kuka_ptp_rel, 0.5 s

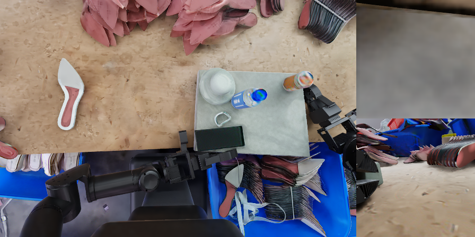R joints 119 -101 -65 -65 -164 31 50, 431 -518 34, 87 40 -27, -28 -4 -96, 11. L joints -18 23 -87 -98 107 -7 -9, 189 -244 23, 23 -97 -5, 1 -5 100, 45. Camera 300 -7 767, 2 -5 -100, -1 -100 5

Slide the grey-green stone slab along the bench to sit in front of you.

R: PTP_REL {A1 6.00, A2 1.37, A3 -7.93, A4 -3.14, A5 1.00, A6 -1.59, A7 -2.34}
R: GRIP(11.4)
L: PTP_REL {A1 0.05, A2 1.71, A3 0.06, A4 -1.28, A5 0.09, A6 0.15, A7 -0.40}
L: GRIP(24.8)
